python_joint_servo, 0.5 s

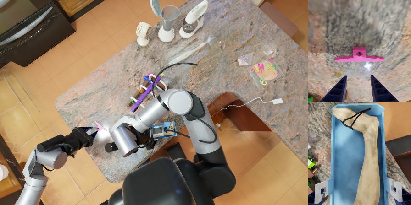R joints -111 -30 87 -110 -109 95 117, 209 -82 95, -13 -48 -87, -97 25 0, 86. L joints -34 83 -32 -116 94 59 -63, 366 221 61, 19 -37 -91, 89 45 0, 36. Camera 223 -84 960, 15 -7 -99, -43 -90 0
right.servo_j([-1.938, -0.530, 1.522, -1.925, -1.903, 1.656, 2.050])
right.gripper.move(0.086)
left.servo_j([-0.589, 1.456, -0.554, -2.018, 1.635, 1.025, -1.096])
left.gripper.move(0.036)

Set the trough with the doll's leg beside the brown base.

right.servo_j([-1.948, -0.365, 1.612, -1.673, -1.918, 1.590, 2.008])
right.gripper.move(0.045)
left.gripper.move(0.035)
